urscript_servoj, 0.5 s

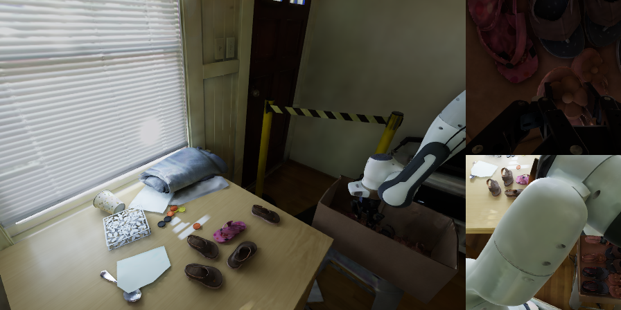R joints -31 52 7 -117 -40 163 -78, 477 -182 -15, -8 -7 -99, -100 -2 8, 38. Camera 176 702 754, 73 -45 -52, -51 -86 3
servoj([-0.5410, 0.9023, 0.1233, -2.0461, -0.6925, 2.8401, -1.3639])
rq_move(145)

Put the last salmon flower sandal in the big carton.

servoj([-0.4898, 1.0355, 0.0744, -1.9606, -0.7065, 2.9017, -1.3318])
rq_move(255)
